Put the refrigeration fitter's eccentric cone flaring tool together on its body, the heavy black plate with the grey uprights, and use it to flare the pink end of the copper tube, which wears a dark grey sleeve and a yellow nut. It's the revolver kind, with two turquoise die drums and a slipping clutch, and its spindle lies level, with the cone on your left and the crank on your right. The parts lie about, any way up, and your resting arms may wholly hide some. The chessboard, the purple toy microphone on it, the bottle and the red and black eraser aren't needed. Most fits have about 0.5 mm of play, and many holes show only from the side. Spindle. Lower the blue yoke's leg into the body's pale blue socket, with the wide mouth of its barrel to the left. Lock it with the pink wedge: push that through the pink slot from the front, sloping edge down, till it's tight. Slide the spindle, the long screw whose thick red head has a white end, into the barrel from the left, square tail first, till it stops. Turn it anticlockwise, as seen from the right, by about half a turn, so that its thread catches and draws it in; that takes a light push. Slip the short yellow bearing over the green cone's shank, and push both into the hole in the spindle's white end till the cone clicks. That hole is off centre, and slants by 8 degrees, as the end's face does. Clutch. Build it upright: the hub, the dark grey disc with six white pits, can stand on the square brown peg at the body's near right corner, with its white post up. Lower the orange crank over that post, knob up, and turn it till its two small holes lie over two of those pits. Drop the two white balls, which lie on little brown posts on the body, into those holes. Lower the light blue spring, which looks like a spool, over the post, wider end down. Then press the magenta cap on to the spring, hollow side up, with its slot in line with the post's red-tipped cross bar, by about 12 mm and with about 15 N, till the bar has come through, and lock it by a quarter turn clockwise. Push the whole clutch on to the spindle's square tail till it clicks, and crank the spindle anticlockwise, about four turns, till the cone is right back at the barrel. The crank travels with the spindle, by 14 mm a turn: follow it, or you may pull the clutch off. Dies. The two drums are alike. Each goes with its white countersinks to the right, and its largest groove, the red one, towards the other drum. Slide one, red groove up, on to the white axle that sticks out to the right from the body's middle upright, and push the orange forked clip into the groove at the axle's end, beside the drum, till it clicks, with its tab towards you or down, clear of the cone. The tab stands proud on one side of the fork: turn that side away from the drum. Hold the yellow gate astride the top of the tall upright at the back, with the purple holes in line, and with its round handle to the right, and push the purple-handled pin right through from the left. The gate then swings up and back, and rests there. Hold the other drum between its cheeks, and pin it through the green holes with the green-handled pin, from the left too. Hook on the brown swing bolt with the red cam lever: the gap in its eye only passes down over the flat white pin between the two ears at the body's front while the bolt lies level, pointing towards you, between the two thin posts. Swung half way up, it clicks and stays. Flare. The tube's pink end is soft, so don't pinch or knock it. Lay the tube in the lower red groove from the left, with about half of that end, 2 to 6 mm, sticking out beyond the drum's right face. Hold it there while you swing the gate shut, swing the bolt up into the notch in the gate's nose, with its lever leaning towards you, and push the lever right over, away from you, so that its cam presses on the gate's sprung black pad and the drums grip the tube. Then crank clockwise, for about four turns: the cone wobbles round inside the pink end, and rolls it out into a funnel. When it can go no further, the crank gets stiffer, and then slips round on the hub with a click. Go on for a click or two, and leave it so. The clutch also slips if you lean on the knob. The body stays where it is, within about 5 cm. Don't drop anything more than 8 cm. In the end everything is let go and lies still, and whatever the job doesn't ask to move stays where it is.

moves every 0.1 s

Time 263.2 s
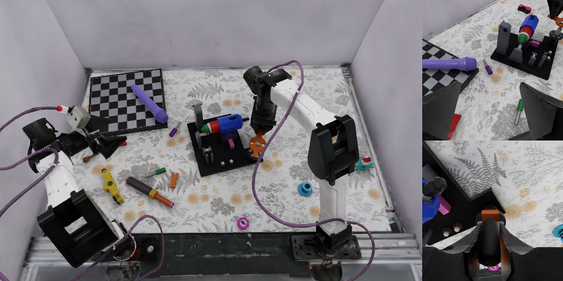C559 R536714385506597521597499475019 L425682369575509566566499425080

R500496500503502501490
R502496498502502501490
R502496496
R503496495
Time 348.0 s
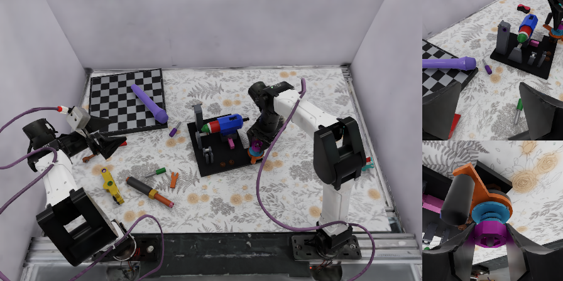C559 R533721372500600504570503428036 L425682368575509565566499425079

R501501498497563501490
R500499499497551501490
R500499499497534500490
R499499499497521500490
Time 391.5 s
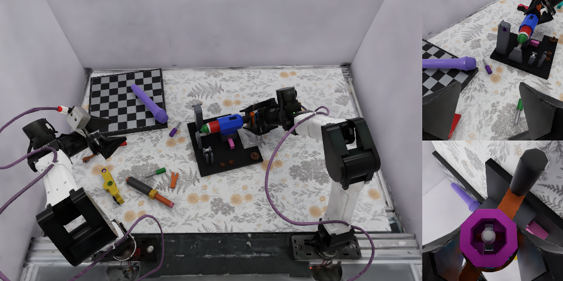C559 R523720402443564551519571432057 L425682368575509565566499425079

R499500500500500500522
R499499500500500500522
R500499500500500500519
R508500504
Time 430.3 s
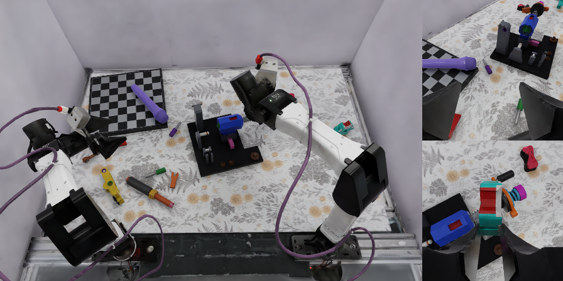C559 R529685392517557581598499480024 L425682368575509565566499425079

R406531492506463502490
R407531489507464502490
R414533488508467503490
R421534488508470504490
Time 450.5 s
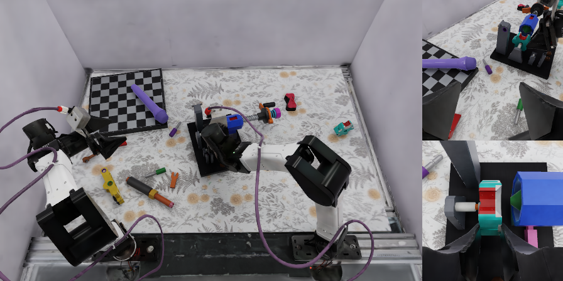C559 R495723385478550584597500526024 L425682368575509565566499425079

R502503502
R502503502
R502503501
R501502500
R500502500
R500503500
R501502500
R501502500
R500502500
R500502500
R500502500
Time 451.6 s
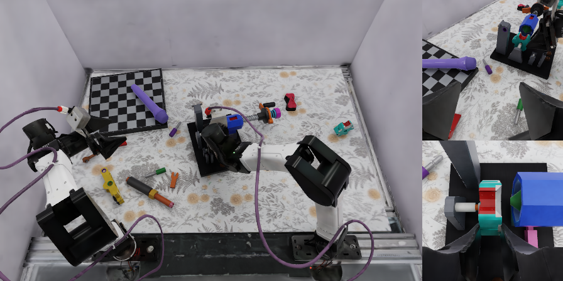C559 R495723385477550584597501526024 L425682368575509565566499425079

R501502499
R501502499
R501502499
R500503499
R499503499
R496503498
R494502497
R492502497499500500490
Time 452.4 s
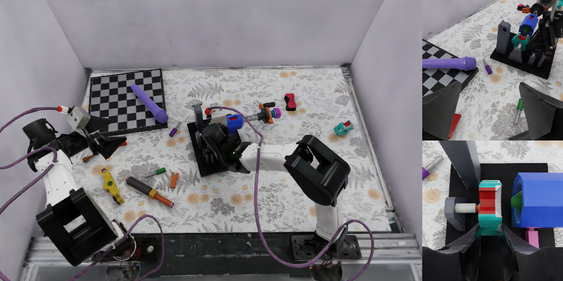C559 R495723386477549584597501526024 L425682368575509565566499425079

R490501496
R489501496
R489501496
R490500497
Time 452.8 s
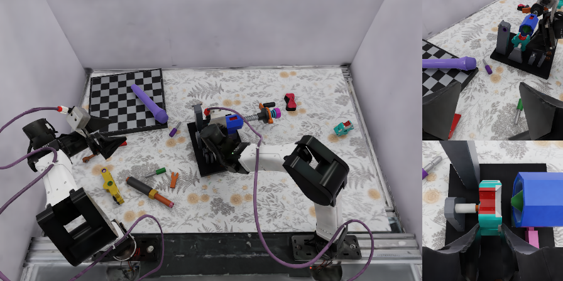C559 R495723386479549585597499525024 L425682368575509565566499425079

R490500497
R490501497
R490500497
R490501497499498502490
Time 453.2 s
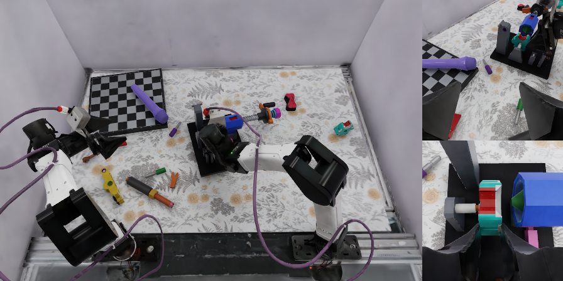C559 R494723386480549585597498524024 L425682368575509565566499425079

R490501497499498503490
R490501497499498503490
R490501497499498503490
R490501497499498503490
R490501497499498503490
R490501497499498503490
R490501497499498503490
R496500499499499502490
R500500501499500501490
R502500502
R505500502
R507500503500500500490
R508501502
R508501501499499501490
R508501500499498502490
R505501499499498502490
R502500497
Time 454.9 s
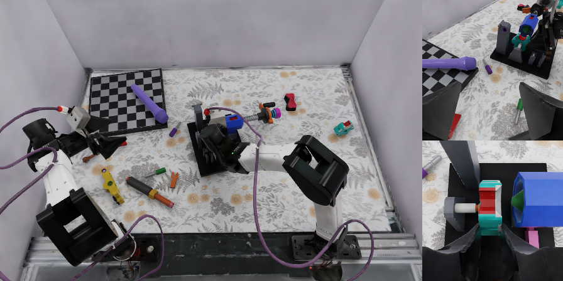C559 R495723386479549585597499525024 L425682368575509565566499425079

R502500497
R502500497
R502500498
R502500498
R502500498
R502500498
R502500498
R502500498
R502500498
R502500498
R502500497
R502500497
R502500498
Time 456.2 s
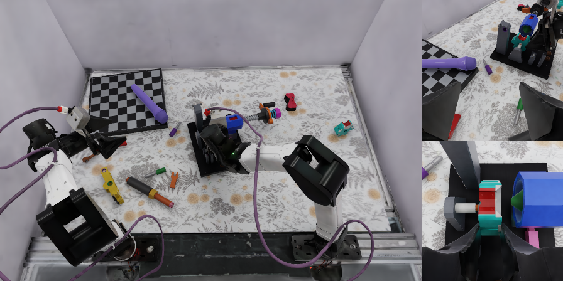C559 R495723386478549584597500525024 L425682368575509565566499425079

R502500498
R502500498
R502500498
R502500498
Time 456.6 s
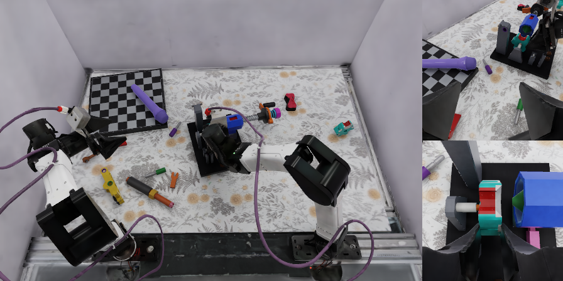C559 R494723386476549584596501527024 L425682368575509565566499425079

R503501499
R503501500
R504501500
R506500501
R508500503499503499490
R507501502
R506501501
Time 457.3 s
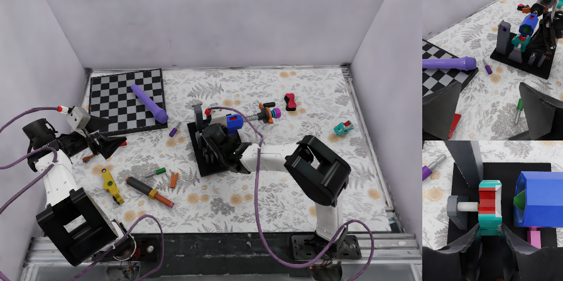C559 R494723385475549583596502527024 L425682368575509565566499425079

R506501502
R506501502
R506501502
R506501502
R506501501
R506501502
R505501501
R504500502
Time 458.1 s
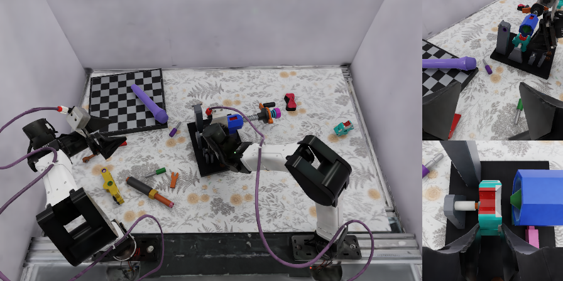C559 R495723385476550583596502526024 L425682368575509565566499425079

R503500502
R501499502
R501499502
R500498502
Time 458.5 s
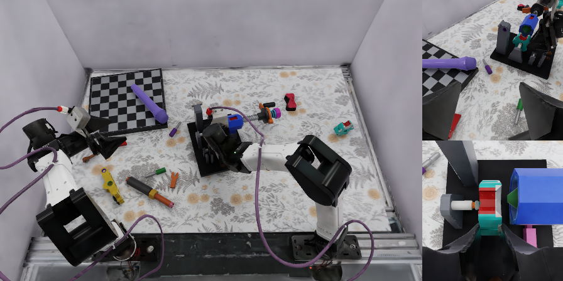C559 R496724385478551583597501525024 L425682368575509565566499425079

R499499501
R499499501
R498499501
R498499501
R498499501
R498499501
hold
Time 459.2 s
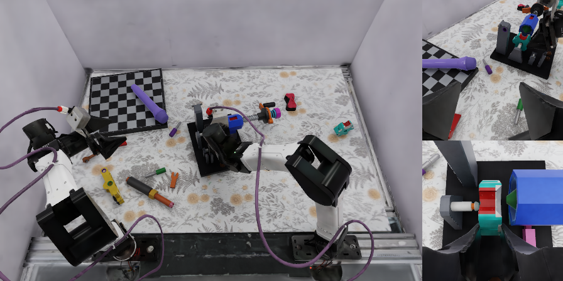C559 R496723386478550584597501525024 L425682368575509565566499425079

hold
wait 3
R497501499
R495500497
R494500497501499499490
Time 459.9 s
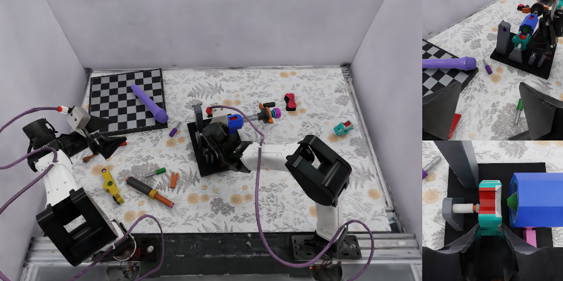C559 R495722386478550584597501525024 L425682368575509565566499425079

R494502496
R494504496
R492504496499499499490
R489505495
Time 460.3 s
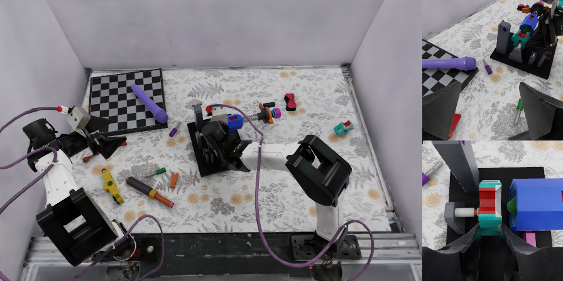C559 R495721387478548585597502524024 L425682368575509565566499425079

R487508493
R488511491498498499490
R489513490498497499490
R489514489497496499490
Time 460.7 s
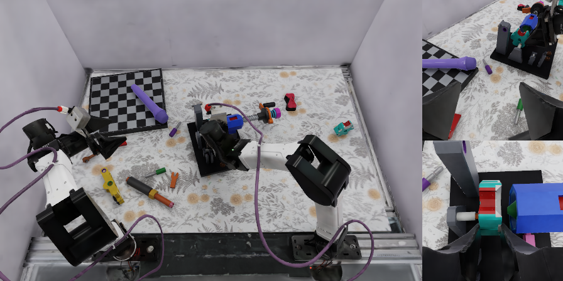C559 R495719388480547586598501522024 L425682368575509565566499425079

R489514490497496499490
R489514489497496499490
R489514489497496499490
R489513490497496500490
R490510491497496500490
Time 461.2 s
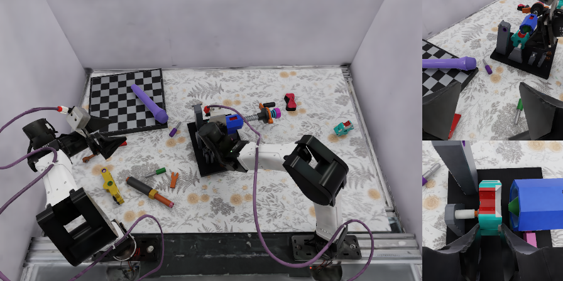C559 R495721387482548586598499521024 L425682368575509565566499425079

R491506493498496501490
R491504493498495501490
R491503493498496502490
R491503494498496502490
R491503494498496501490
R491503494498496501490
R492503494498496501490
R492502494498496501490
R492503494498496501490
R492502494498496501490
R492503494498496501490
R492502494498496501490
R492503494498496501490
R492503494498496501490
R497502498499498501490
R501501500499499500490
R503501501
R506502501
R509502501
R509502501
R509504499498497501490
R509504498498495501490
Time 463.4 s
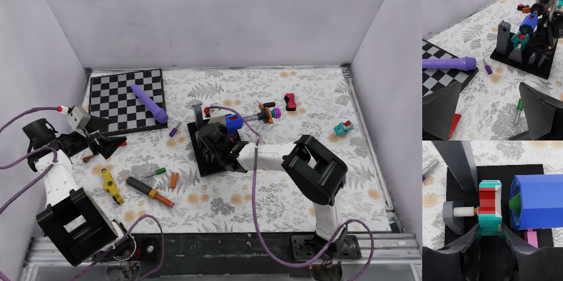C559 R495723386481549585598499522024 L425682368575509565566499425079

R506502498498496501490
R503498498499497501490
R502494500
R502494500
R502494500
R502494500
R502494500
R502494500
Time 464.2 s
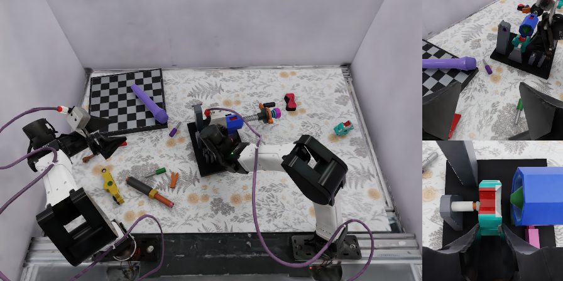C559 R495725386480550584597499523024 L425682368575509565566499425079

R502494500
R502494500
R501494501
R501494502
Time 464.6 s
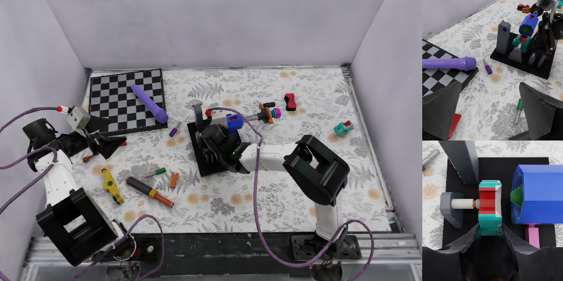C559 R495725385478551583597500525024 L425682368575509565566499425079

R501494502
R501494502
R501495502
R500495503
R500495503
R501494504
R502494504
R501494504
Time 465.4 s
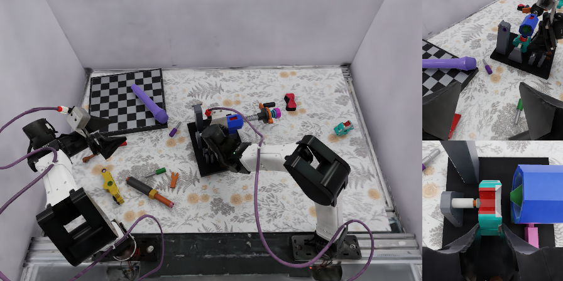C559 R495725385478552583597500526024 L425682368575509565566499425079

R500494504
R499495504502501501490
R499495504502501501490
R498495504502501501490
R498495503502501501490
R498495503502501501490
R498495503502501501490
R498495504502501501490
R498495503502501501490
R498495503502501502490
R498495503502501501490
R498495503502501501490
R498495503
R498495503
R498495503
R498495503
R498495503
R498495503
R498495503502502502490
R497495503502502502490
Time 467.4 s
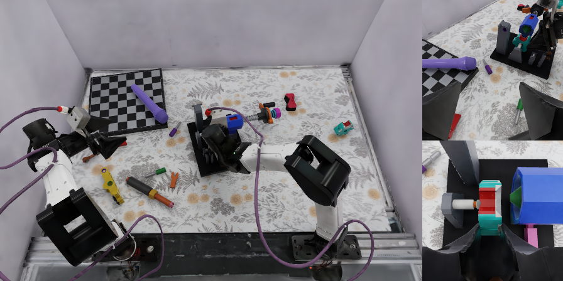C559 R495724385477550584597500526024 L425682368575509565566499425079

R497496502
R498498501
hold
R500500501
R499499501
R499499502
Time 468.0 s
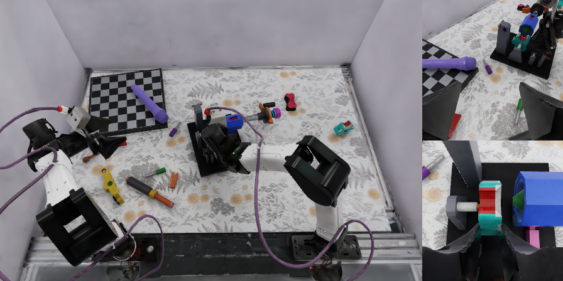C559 R494723385477549584597501526024 L425682368575509565566499425079

R498499502
R498499501
R498499501
R498499501
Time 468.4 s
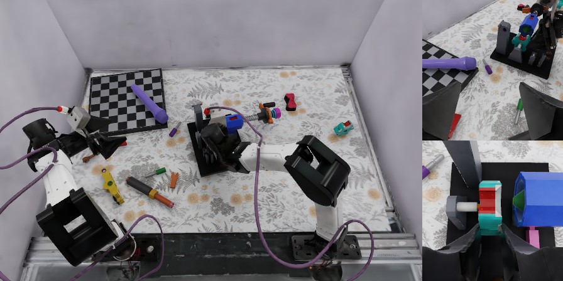C559 R494723385477550584597500526024 L425682368575509565566499425079

R498499501
R497499501
R497499501
R498499501
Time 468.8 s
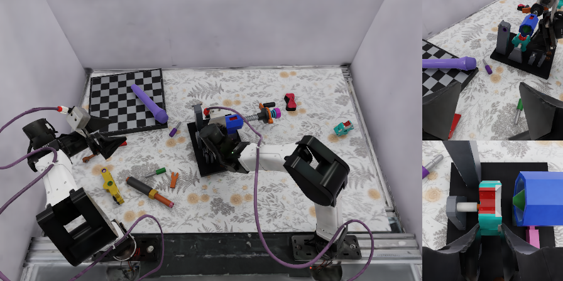C559 R494723385479550584597500525024 L425682368575509565566499425079

R498499502
R499499502
R498499502
R498499502
R498499502
R499499501
R499498501
R496498501
R493499500
R490499499
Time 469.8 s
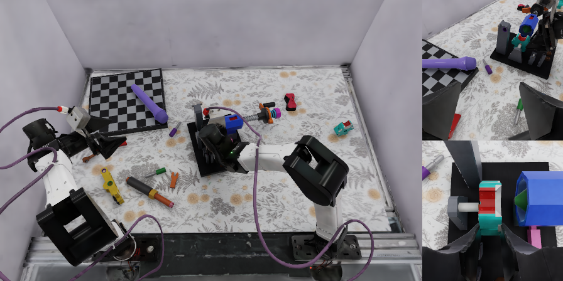C559 R494723385479550584597500525024 L425682368575509565566499425079

R489499498
R496500499
R499500500501502499490
hold
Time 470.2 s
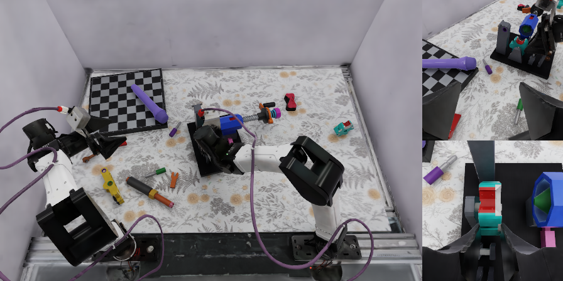C559 R488723384475549584596502527024 L425682368575509565566499425079

R498501500
R499501500
hold
R499501500
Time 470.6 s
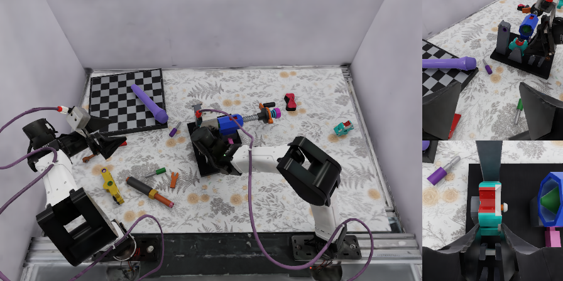C559 R487723383476549584596502526024 L425682368575509565566499425079

R498501500
R498501500
hold
hold
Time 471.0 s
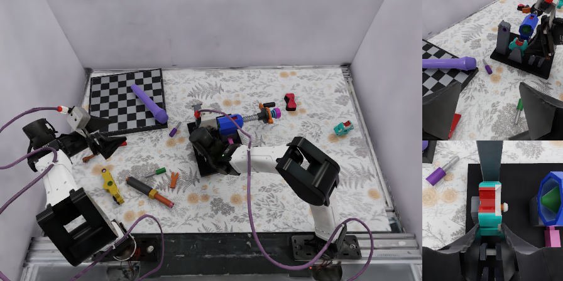C559 R487723383478549585597500525024 L425682368575509565566499425079

hold
hold
hold
hold
R499500500500500501514
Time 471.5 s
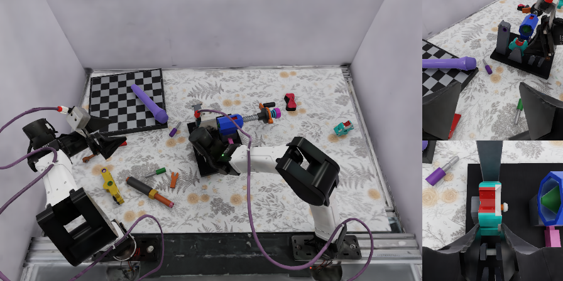C559 R487723383478549585597500525024 L425682368575509565566499425079

R499501500500499501514
R499501500500499501512
R505508498
R505509498498499497500
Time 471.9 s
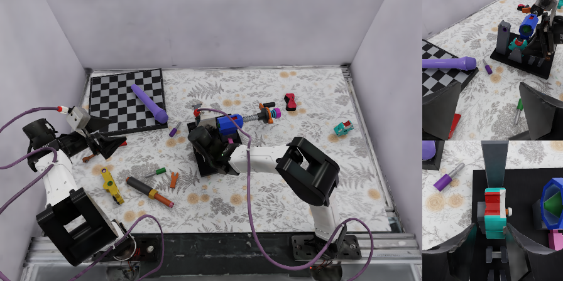C559 R485721384477546585597503525037 L425682368575509565566499425079

R505509498498499497500
R505509498498499497500
R508503489498500497500
R511497481499500497500
R512495477499500497500
R513494474498500496500
R514495474497500495500
